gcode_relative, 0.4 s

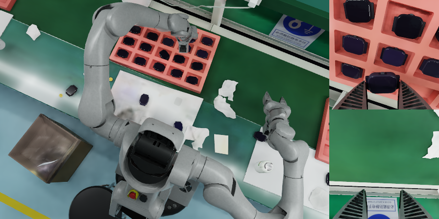R 456 -367 173, 71 3 -71, -5 100 0, 61. L 621 116 89, 40 -4 -92, -28 95 -16, 58. Camera -70 -63 1392, 21 10 -97, 41 -91 -1

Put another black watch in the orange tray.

T1 G91 G1 X0.0 Y0.0 Z0.0 A0.0 B0.0 C0.0 S62.0
T2 G91 G1 X48.6 Y6.8 Z-9.0 A8.1 B-0.8 C-11.3 S51.7
